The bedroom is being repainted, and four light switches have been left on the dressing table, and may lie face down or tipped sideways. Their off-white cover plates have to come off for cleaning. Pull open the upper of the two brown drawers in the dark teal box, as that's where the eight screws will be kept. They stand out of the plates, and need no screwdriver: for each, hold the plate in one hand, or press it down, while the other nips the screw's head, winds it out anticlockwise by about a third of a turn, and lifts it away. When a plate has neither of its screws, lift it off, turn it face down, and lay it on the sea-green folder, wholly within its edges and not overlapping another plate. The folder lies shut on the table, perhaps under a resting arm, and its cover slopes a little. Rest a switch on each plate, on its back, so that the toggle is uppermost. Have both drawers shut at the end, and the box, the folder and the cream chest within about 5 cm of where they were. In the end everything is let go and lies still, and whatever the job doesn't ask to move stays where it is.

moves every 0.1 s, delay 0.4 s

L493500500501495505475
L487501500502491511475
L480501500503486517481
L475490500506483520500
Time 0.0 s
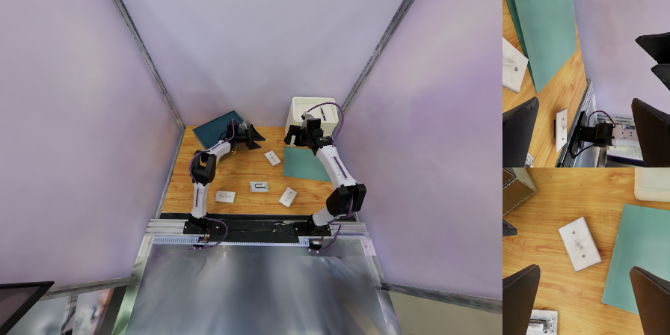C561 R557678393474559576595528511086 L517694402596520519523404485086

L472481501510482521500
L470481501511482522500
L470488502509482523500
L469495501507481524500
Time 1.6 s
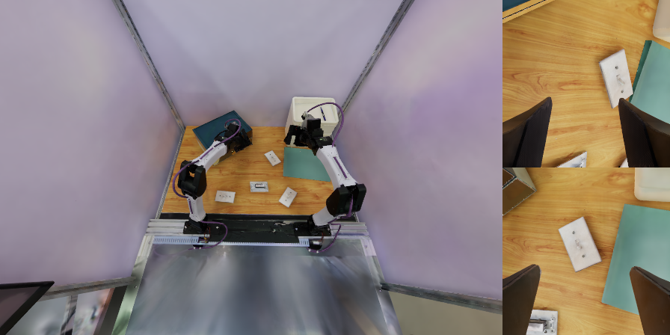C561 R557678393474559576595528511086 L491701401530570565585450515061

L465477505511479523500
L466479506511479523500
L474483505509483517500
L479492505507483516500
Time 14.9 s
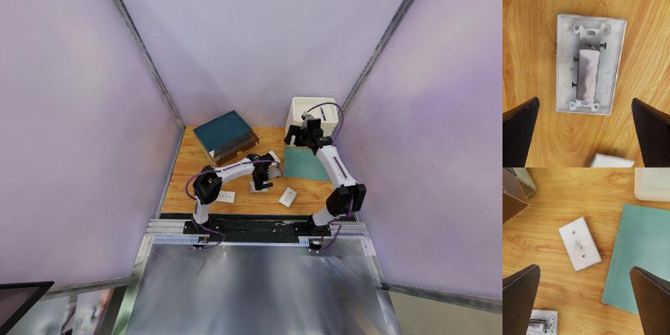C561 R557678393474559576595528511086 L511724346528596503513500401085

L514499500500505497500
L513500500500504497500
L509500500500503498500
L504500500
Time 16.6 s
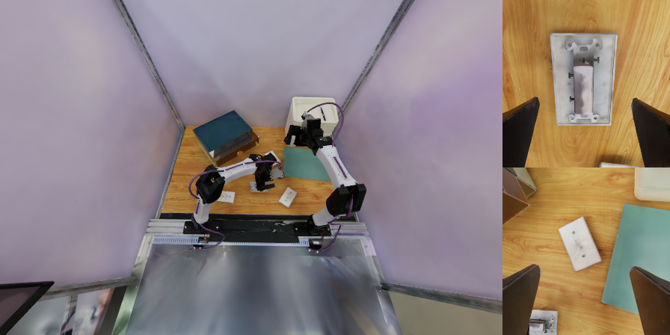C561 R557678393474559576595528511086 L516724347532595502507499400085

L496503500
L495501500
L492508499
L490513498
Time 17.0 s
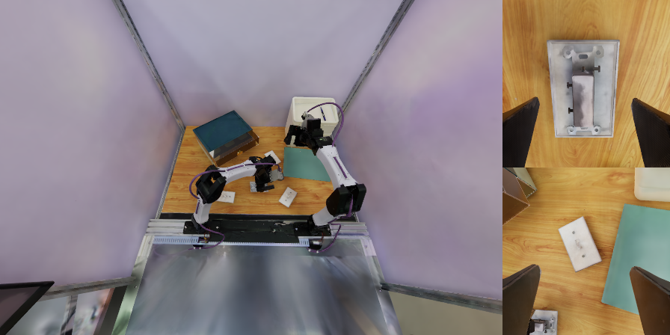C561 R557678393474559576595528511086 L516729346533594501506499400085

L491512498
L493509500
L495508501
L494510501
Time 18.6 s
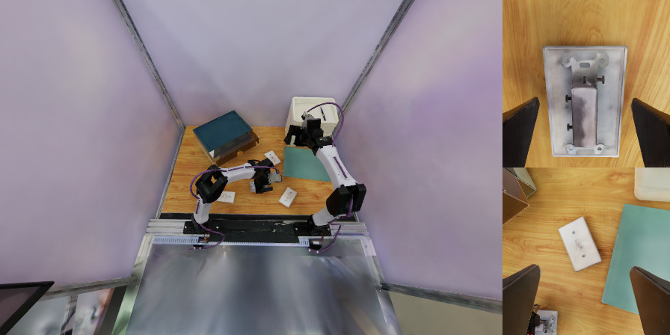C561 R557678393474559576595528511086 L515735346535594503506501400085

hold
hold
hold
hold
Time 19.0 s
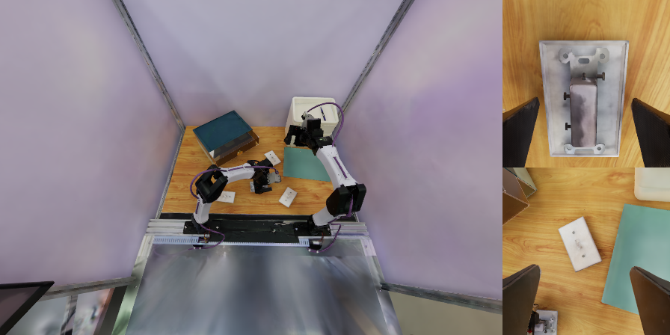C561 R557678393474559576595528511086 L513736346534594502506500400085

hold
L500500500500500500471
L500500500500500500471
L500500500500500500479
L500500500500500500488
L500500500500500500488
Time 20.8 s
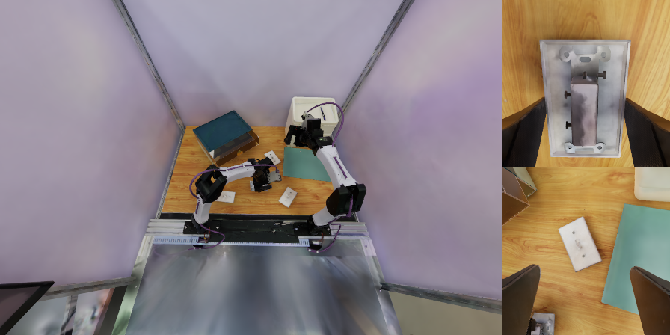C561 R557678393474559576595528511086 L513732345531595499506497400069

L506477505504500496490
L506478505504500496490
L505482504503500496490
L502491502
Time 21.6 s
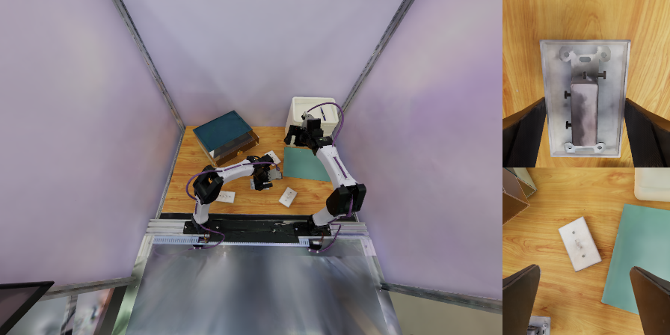C561 R557678393474559576595528511086 L514726346534594502506500400069

L499505499
L499505499
L499505500
L499505499
L499504499
L499505500
R499503494502503505500 L500498499495496497490
R497506488504507509500 L500492499490492493490
R496509480506511515500 L500485499485488489490
R495499478511514519500 L501478498482486486490
R492490481516516522500 L504472496481485484490
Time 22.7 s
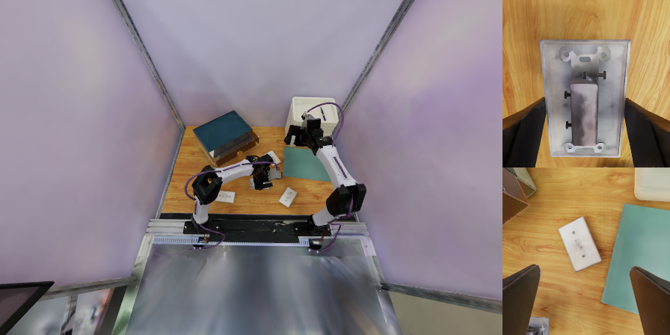C561 R557678393474559576595528511086 L514725346535594502506500400069

R490487483518517523500 L507466493481485482490
R489489485518517524500 L509461493481485480490
R491491486517518524500 L510457493481484479490
R493491486517519525500 L511456495481484479490
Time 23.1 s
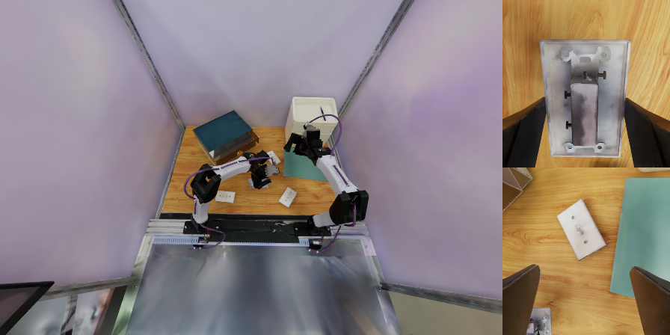C561 R557688384475557578591540500086 L512724348543590493517485403069

R494490486517520525500 L512458495481484479490
R495489485517520525500 L514462496480485479490
R496489485517520526500 L516464497480485479490
R498490484516521526500 L519465501480485479490
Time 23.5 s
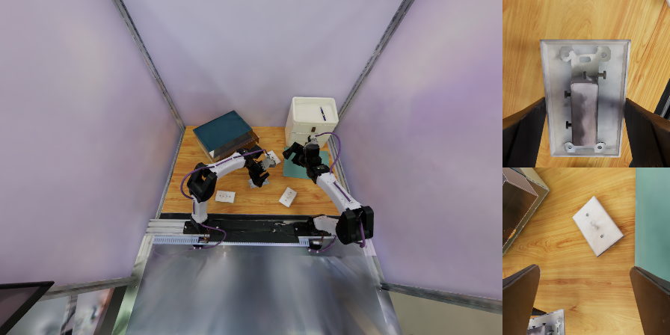C561 R554692375477544587582557492086 L512717348557581487528465411069

R500492483516521526500 L522466504481485478490
R501492482515522526500 L524467506481485478490
R503493482515522526500 L525469508482485477490
R505493482515523527500 L525470510482485477490
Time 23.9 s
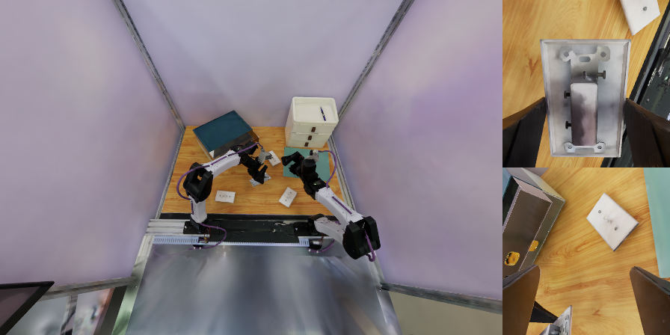C561 R551695369482533593569571488086 L514712348569571483535448422069

R506495481515524527500 L526471512482486477490
R507496480515524528500 L526472514483486477490
R508496480514525528500 L527473516483486476490
R508498480514525528500 L526478516483486477490
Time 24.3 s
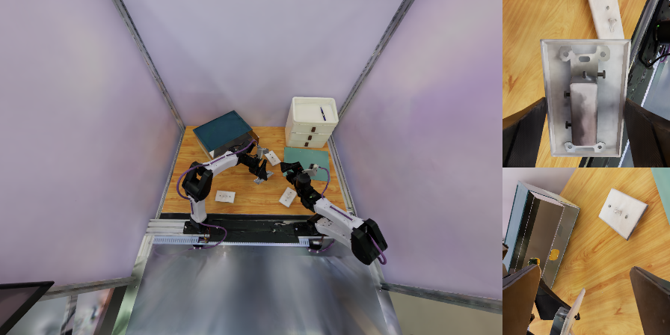C561 R548698361491521597552584487086 L519709350581557484537430439069

R508497480514525528500 L525482517482486478490
R505494488513524528500 L525484518482485478490
R502489495513524528500 L524483518483485478490
R505483500511519524500 L519481513489489482490
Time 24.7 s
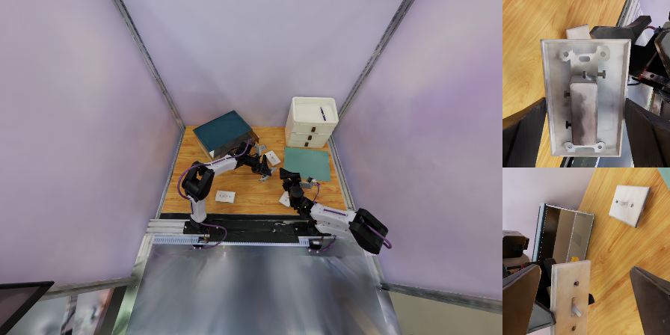C561 R545702352504510599531595490086 L526705354592537491531414460069

R504481501509514519500 L518480514491489484490
R506482500507508514500 L517480513492489485490
R504488499504506508500 L516484512492489486490
R501493499502503505500 L513490508493491489490
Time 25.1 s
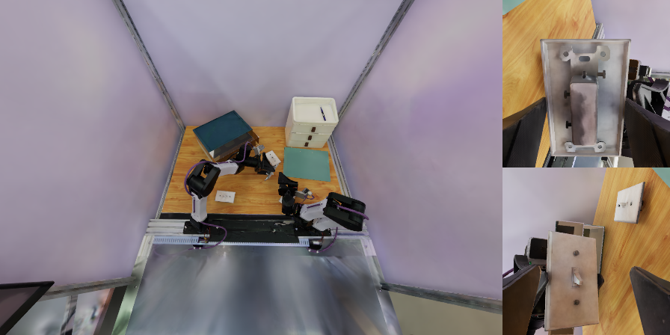C561 R543706349520503598514599494086 L531706359597522499522404482069

R500497499 L511491507494492490490
R499499500 L511489508495492490490
L511489508495491489490
L512492508494491490490
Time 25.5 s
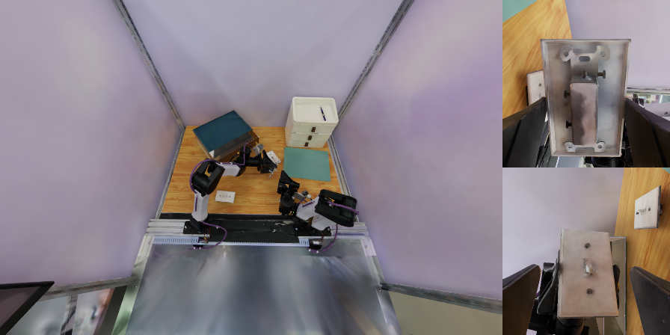C561 R544702350525500597502600499086 L535703361599513504514401490069

L510492506495492491490
L507491505497494493490
L504490504500495494490
L503491503501496495490
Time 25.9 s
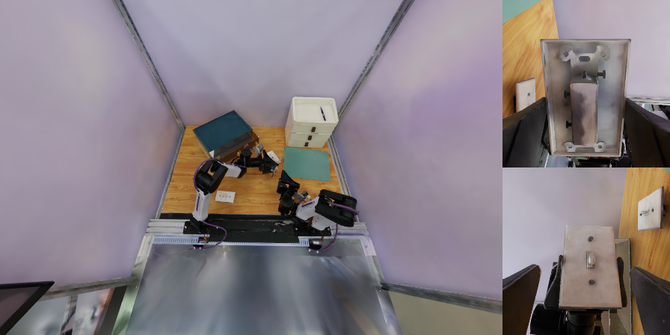C561 R544701350527500596500600500086 L537703363599507509507400499069

L503492502501497496490
L503494501501497496490
L502495501501497497490
L501497500
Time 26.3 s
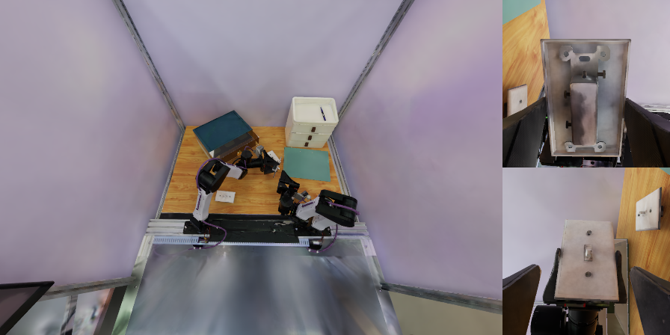C561 R544701349527500596501600499086 L538702364599504512504400502069

hold
hold
hold
hold
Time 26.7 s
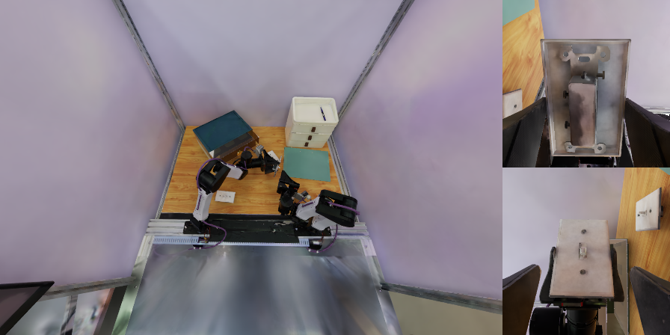C561 R544701349527500596501600499086 L539701364599502514501400502069

hold
hold
R496497503
R493494507500500499500
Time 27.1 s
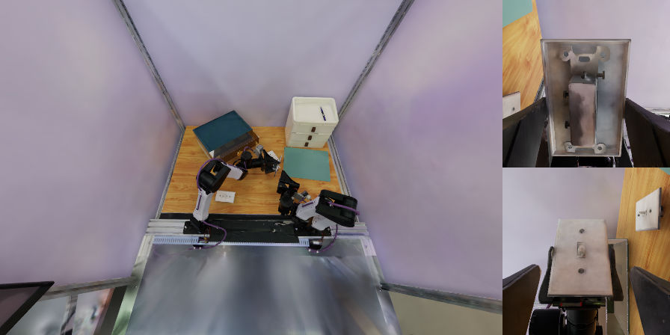C561 R544701350527500596501600499086 L539700365599501516501400501069

R494495506
R498499504
R501504502498500496500
R502504502498500496500
R502504502499500496500
R501503502
R496503505499496498500
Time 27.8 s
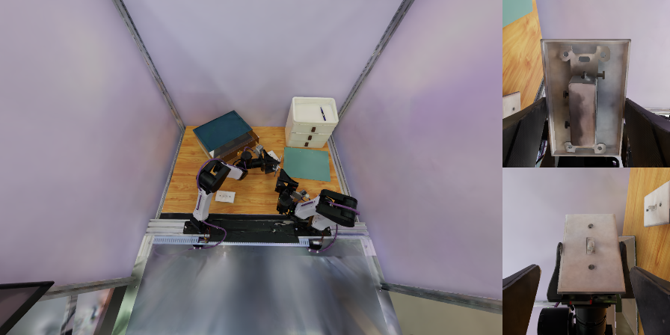C561 R542699350527500596499600501086 L539700365599501516501400501069

R491503507499492498500
R491502505499492499500
R488502504500490499500
R487501503500490499500
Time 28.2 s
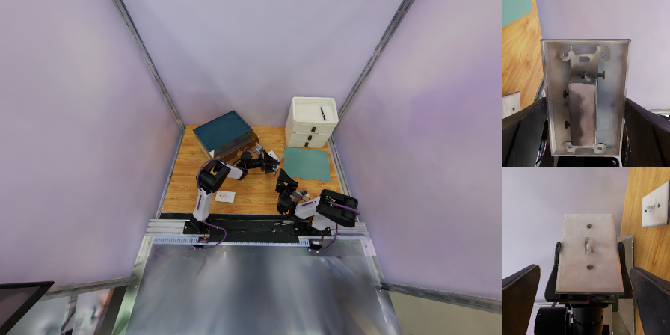C561 R542699351526500597500600500086 L539700365599501516501400501069

R488501504500490500500
R491501503500493500500
R491501502500493500500
R491501502500493500500
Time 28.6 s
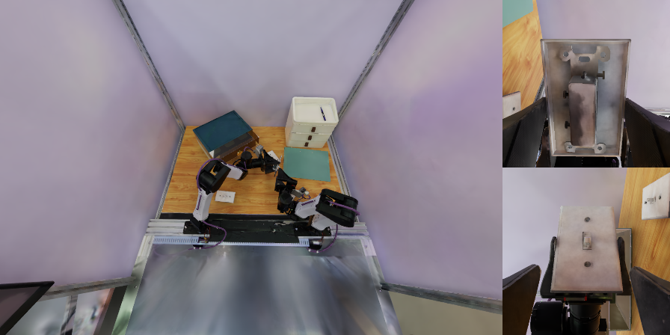C561 R539700353518500598501600499086 L539701365599501515501400502069

R490501503500492500500
R491501503500493500500
R493501501500494500500
R496501500500496500500
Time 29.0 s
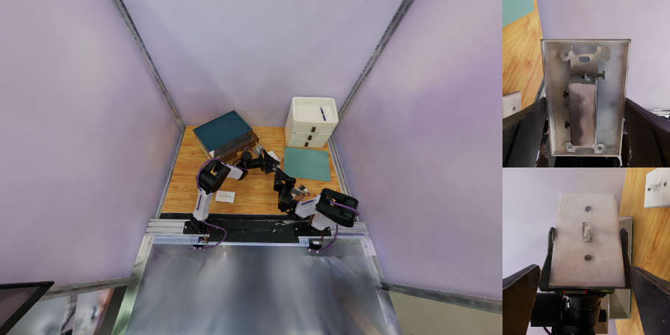C561 R536700354511501599501600499086 L539701365599501515501400502069

R498500500
hold
hold
hold
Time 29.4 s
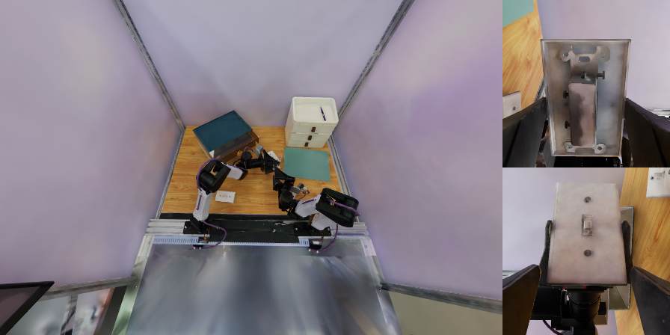C561 R534700354506501600501600499086 L539701365599501515501400502069

R501500500500500500470
R501501500500500500470
R501500500500501500478
R502498500501501501487
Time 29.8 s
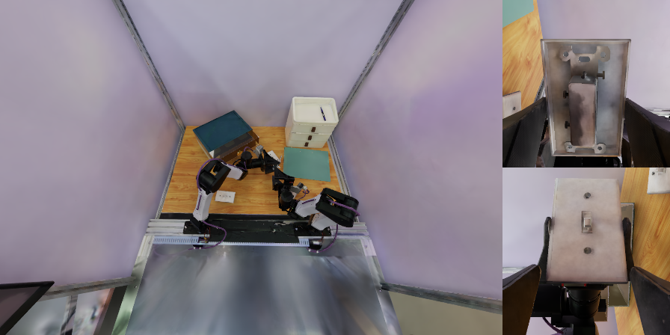C561 R534700354504501600501600499086 L539701365599501515501400502069

R502498500501501501487
R501498500501501501487
R501498500
R501498500
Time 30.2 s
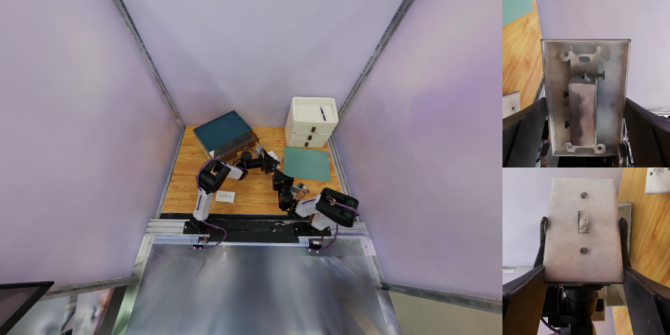C561 R534701354504502600503600498069 L539700365599501515501400502069

hold
hold
hold
hold
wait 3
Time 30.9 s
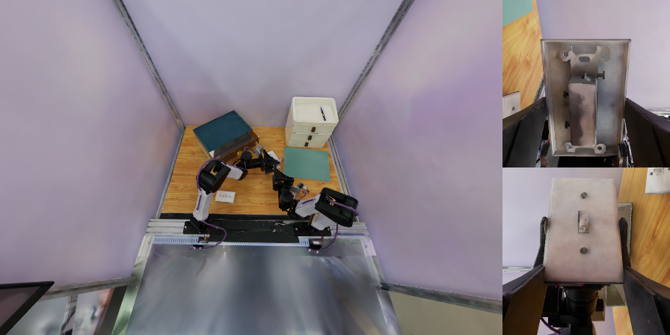C561 R534701354504501600502600498069 L539700365599501515501400502069

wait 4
L501501500500501500517
L500500500500500500517
L500500500500500500515
R500503500
R500504500 L494498503500502500500
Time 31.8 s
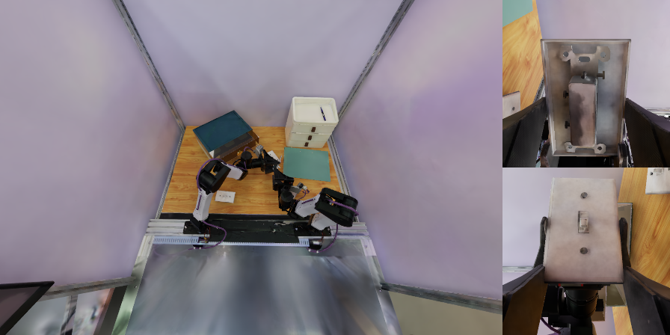C561 R534701354504501600503600499069 L539700365599501515501400502070

R500504500 L488498505500503500500
R501504500 L483499505499505500500
R501504500 L479498506499506499500
R503506494498499493490 L477498507499506499500
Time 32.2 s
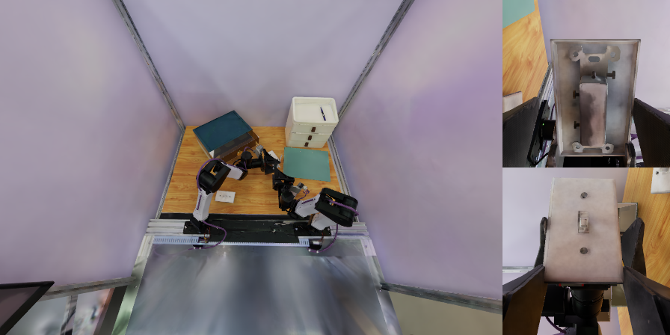C561 R534699354504500600500600500069 L539701365599502515501400501085

R504509487497497488490 L477498505500507499500
R507513480496495480490 L485493500502509504500
R508515474495493475490 L491489497505512508500
R508519472494492471490 L497483496508513511500
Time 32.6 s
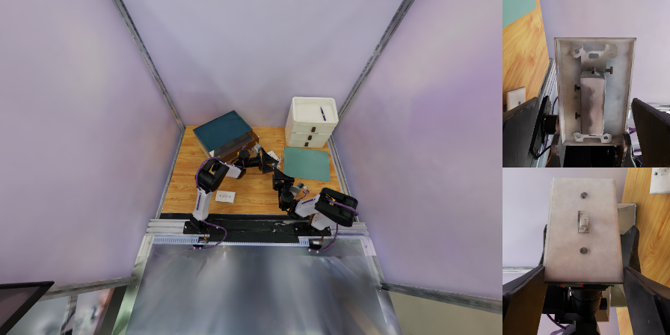C561 R534699354505500600501600500069 L535701367599502513502400501086

R509523472494492468490 L498473496511514512500
R509528472493493466490 L494473495511513512500
R510532472493493463490 L489481494509513513500
R510535472493493462490 L484491493507512514500
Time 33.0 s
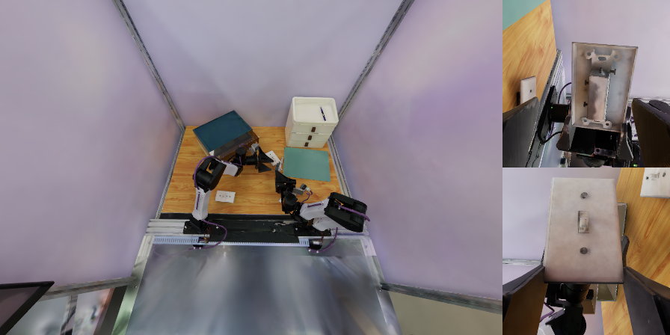C561 R537700349501501600513599499069 L531703368600507507507400501086

R511537473494493461490 L482497492506512515500
R507542475494493460490 L480497490506512515500
R504544478495493460490 L479494489507513514500
R498543485496493460490 L478493488507514514500
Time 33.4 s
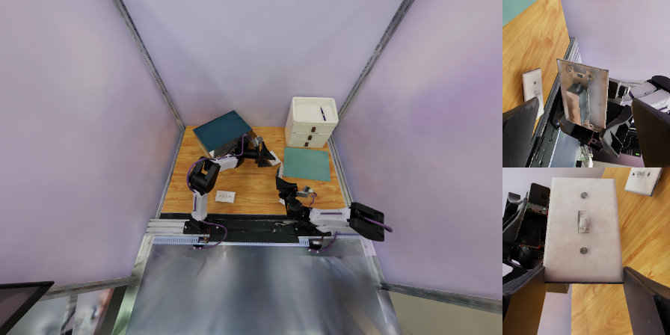C561 R538701341493504600534594498069 L531695368598518498517402487086

R492536492497493463490 L477495488507514515500
R485529500499493465490 L475500488507515517460
R477519504499491470490 L474509488506514519460
R469510507500489474490 L472518489505514523460
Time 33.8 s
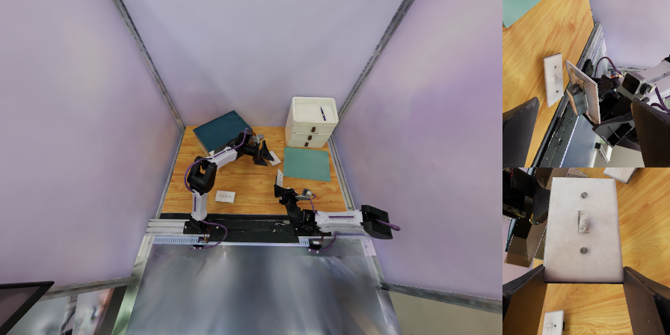C561 R538709334486511598559581499069 L527695368594533491530407477086

R465503510500488478490 L469522488505514525475
R464503512500488478490 L468520488506514525480
R465505512500487478490 L467518487507515525491
R466507511500486477490 L468518486507515525500
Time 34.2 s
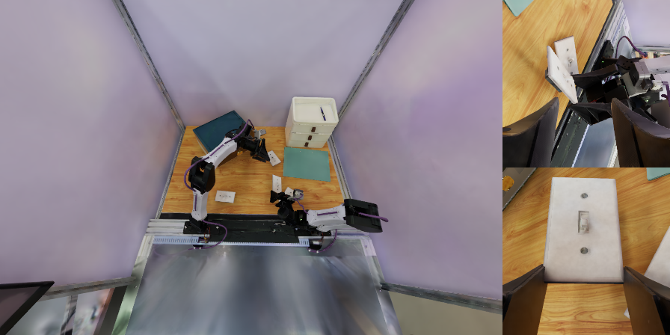C561 R535721333486521597587549502069 L522690367586548483538418458043

R467509511500486477490 L469518487507515525500
R468511510500486476490 L471521486507516526500
R470513510500486477490 L473522486507516526500
R477515507500488482490 L476525488508515526500
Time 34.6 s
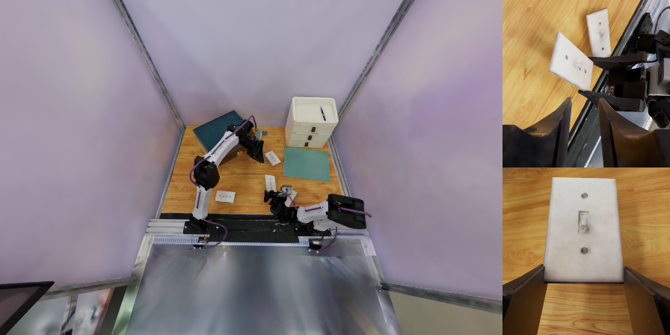C561 R528724336483525595595530509069 L515692367574564481546430445023

R484516505501491488490 L477526490508515526500
R489513503501494494490 L481527493510514524500
R489508502501496499490 L485526497512513521500
R490501502501497502490 L488528498512513521500
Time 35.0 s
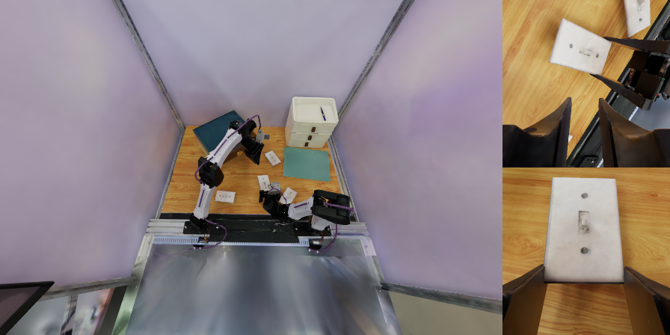C561 R520730340479532592598504521069 L508696365554582480550451429023

R492500501500498502490 L490526499513512521500
R493500501 L493514503511509515500
R494500501 L494513504509508515500
R494501501 L493513504506506515500
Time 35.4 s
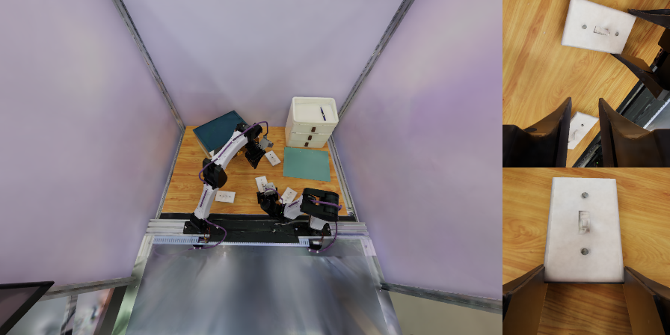C561 R519734340478532592597498524069 L504704362532593483547469417023

R494501500 L494514503505505515500
R494500500 L494516501504505515500
R495499500 L494516497503505515500
R497500500 L494514498504506514500
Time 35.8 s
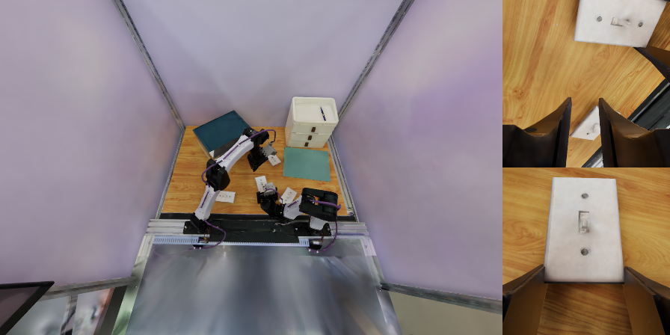C561 R518734340477532592597498525069 L504707363519598491540484410023

L494513499504505513500
L494511500503503510500
L494509499501501508500
L495509499499500506500
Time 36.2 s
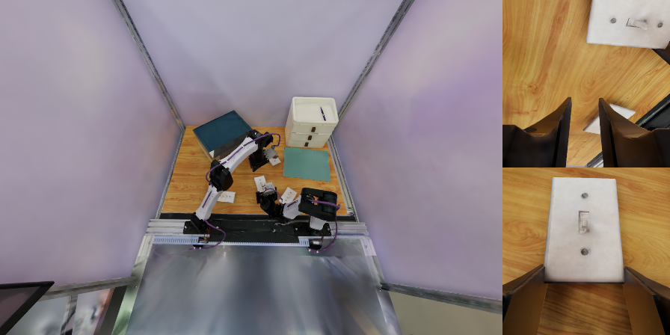C561 R517734340476532592597499526069 L503710363508600495536493407023

L495510498498499505500
L496509497498499505500
L496509497498499504500
L496508497498499504500
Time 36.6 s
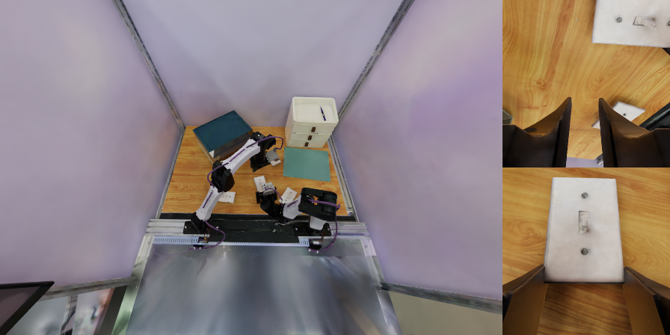C561 R517734340476532591597499526069 L503710364502600500532499405023

L497506496498499503500
L498503496498499502500
L499502497
L499500498
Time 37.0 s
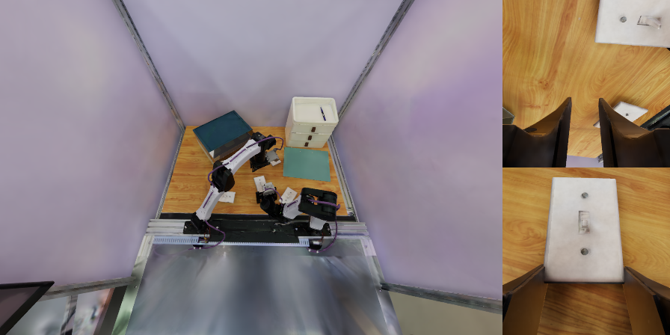C561 R517734340476532591597499526069 L503712364500600500532500405023

hold
hold
hold
hold
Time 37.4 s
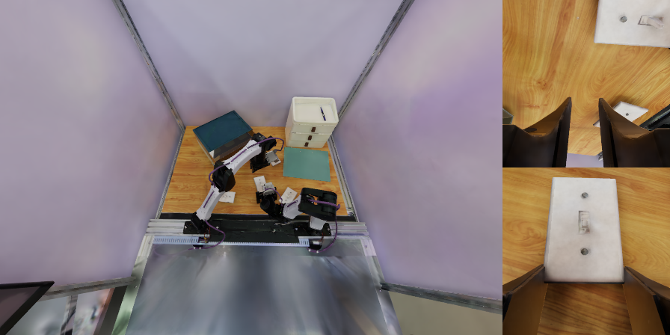C561 R517734340476532591597499526069 L502713363499600499531499405023

hold
R500500500500500500517 L507499498
R500500500500500500517 L513499495501500499500
R500499500500500500515 L523501490503500497500
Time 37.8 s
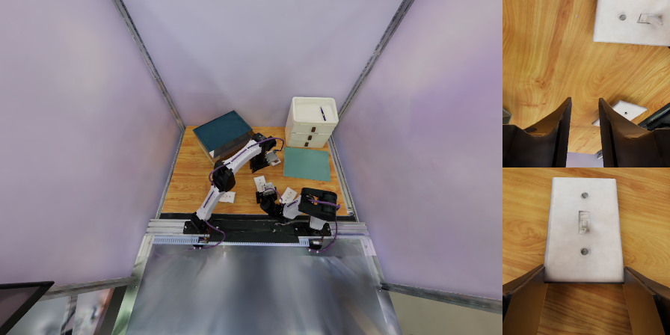C561 R517734340476532591597499526069 L502713363498600498532499405023

L531502486505500495500
L527510488503500497500
L520516494502499498500
L513517501501498499500
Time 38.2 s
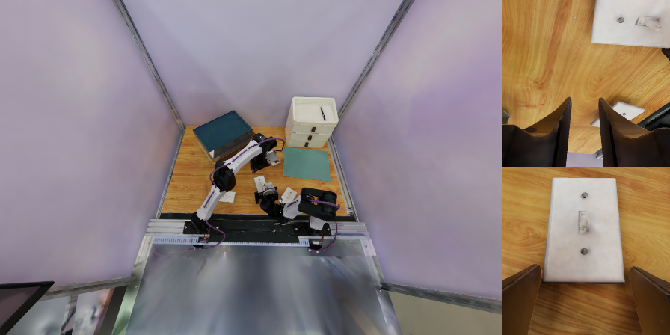C561 R517734340476532591597499526085 L504714362498600498532499405023

L508518504499498500500
R500499500500500500471 L505519504
R500499500500500500471 L504515504
R500499500500500500479 L505509505502499498500
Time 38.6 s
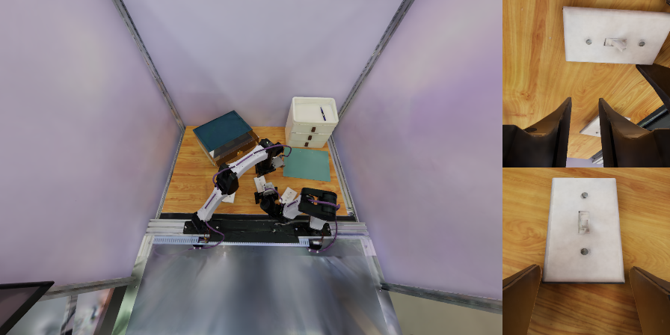C561 R517734340476532591597499526085 L511716357499600499531499405023

R500499500500500500487 L504508505503500497500
R500499500500500500487 L504506505503500497500
R500499500500500500487 L503507505503500497500
L505501506503500496500
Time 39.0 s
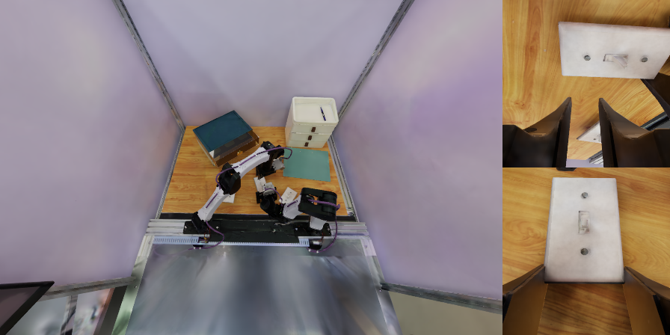C561 R517734340476532591597499526069 L511723356495600496532498405023

L506497506504500495500
L505493506504500495500
L504492505503500496500
L504490505503500496500
